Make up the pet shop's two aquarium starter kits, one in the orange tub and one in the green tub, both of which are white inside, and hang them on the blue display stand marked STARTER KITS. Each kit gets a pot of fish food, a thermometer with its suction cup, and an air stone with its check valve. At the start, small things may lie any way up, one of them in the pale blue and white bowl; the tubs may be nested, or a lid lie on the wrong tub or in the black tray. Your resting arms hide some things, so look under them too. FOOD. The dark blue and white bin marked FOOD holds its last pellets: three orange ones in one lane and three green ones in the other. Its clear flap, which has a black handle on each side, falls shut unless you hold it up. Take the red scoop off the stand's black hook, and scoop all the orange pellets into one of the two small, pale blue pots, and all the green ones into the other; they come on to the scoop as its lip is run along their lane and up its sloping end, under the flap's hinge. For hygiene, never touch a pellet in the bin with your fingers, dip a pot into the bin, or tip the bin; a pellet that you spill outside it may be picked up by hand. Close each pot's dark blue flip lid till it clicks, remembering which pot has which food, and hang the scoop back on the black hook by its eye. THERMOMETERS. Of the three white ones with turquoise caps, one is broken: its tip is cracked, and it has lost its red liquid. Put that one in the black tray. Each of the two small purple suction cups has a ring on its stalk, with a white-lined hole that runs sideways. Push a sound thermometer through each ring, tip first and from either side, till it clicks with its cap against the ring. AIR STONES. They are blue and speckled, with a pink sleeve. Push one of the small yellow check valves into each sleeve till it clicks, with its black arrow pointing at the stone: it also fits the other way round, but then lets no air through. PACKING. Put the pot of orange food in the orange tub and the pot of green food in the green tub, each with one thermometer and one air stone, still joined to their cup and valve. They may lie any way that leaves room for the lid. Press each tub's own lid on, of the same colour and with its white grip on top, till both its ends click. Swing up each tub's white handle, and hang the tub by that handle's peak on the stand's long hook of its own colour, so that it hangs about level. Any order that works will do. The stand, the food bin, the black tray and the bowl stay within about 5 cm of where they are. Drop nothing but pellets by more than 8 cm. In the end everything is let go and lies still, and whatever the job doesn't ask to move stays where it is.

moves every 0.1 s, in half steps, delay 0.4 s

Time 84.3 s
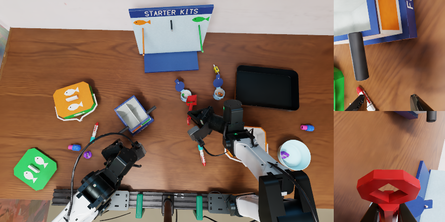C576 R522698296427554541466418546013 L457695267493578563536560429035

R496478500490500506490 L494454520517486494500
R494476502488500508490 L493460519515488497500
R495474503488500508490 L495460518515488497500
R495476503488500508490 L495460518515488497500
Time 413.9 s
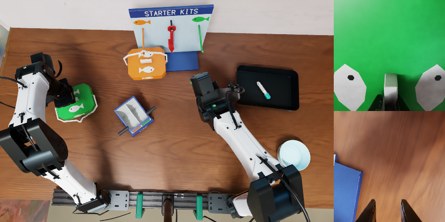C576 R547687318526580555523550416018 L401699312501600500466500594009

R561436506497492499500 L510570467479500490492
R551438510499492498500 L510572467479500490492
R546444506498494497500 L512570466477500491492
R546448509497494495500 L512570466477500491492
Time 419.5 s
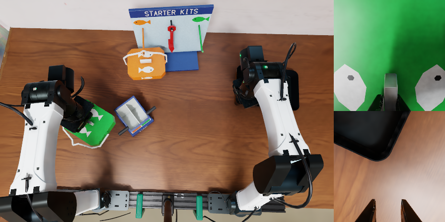C576 R572681308520598505529499404018 L431671285501600496555503583009

L549470469506552498492
L542474473506546498492
L535476477506540498492
L522478483508528497492
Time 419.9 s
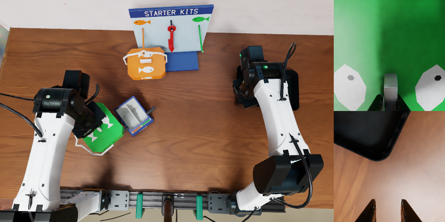C576 R572681308520598505529499404018 L441668280500600496577502564009

L518478484508524497492
L516480485508522497492
L518480484508522497492
L516480485508520497492
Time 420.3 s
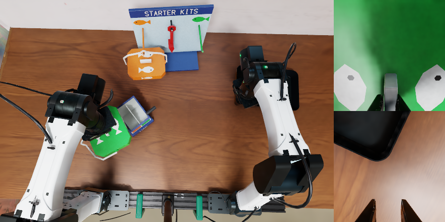C576 R572681308520598505529499404018 L448666277500600495589502546009

L515480486508520497492
L515480486508520497492
L514480484506518498492
L507480486506514498492
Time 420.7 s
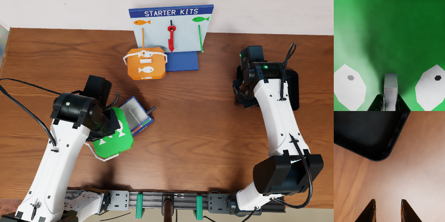C576 R572681308520598505529499404018 L451666276500600496593502537009

L502480489508508497492
L498480494508506497492
L498480494508506497492
L498480494508506497492
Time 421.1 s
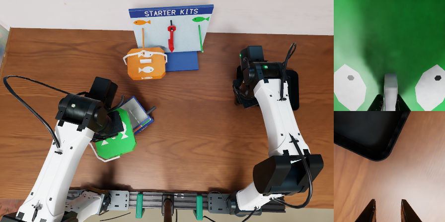C576 R572681308520598505529499404018 L454666275499600496595502530009

L498480494508506497492
L498484494508504497492
L501488497
L502496499
L500500500
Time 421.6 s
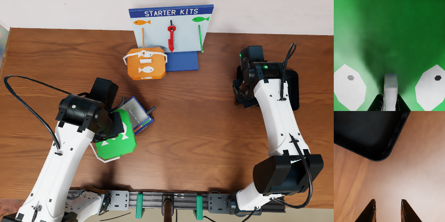C576 R572681308520598505529499404018 L454665275499600496596502528009

hold
L520500494500514500492
L538500490500530500492
L555502486500542500492
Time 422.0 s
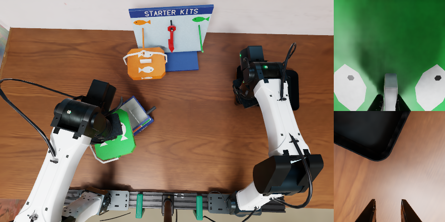C576 R572680308520598505529499404018 L454663274500600499596500527009

L559502488500546500492
L560504490500548500492
L562506493498550501492
L565512498498550501492
L570514505500550500492
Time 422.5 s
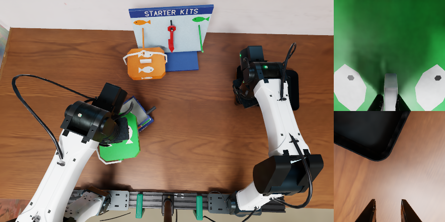C576 R572681308520598505529499404018 L461663272500600499599500511009

L571514511502550499492
L572512513503552498492
L572514513503550498492
L571516514502550499492
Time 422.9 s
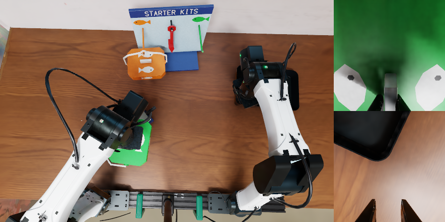C576 R572681308520598505529499404018 L469664269499600498599501486009

L572518516502550499492
L576522518502552499492
L577524517502552499492
L578526519502552499492
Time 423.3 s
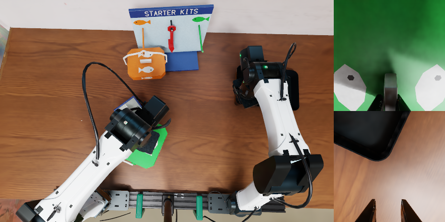C576 R572680308520598505529499404018 L482667268498600498590501457009

L577528520502552499492
L576530522502550496492
L578534521502552496492
L581536522502554499492
